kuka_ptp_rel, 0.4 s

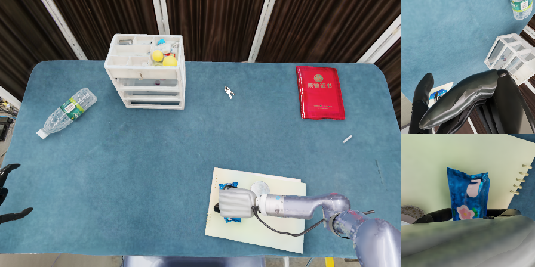R joints 54 -96 -12 -47 -132 66 -9, 331 -108 25, 12 2 -99, -15 99 0, 44, tips -2 90 120, -14 126 142, -18 79 85, -37 77 79, -49 76 65. L joints -3 -66 -5 -94 85 87 6, 314 425 215, 52 -51 -69, 85 21 49, 102, tips 18 68 139, 24 157 142, 28 79 84, 40 79 69, 58 77 63. Camera 236 -16 862, 36 1 -93, 5 -100 0

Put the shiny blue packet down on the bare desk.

R: PTP_REL {A1 3.75, A2 6.26, A3 2.79, A4 -13.27, A5 3.37, A6 -7.84, A7 -2.76}
R: GRIP(28.2)
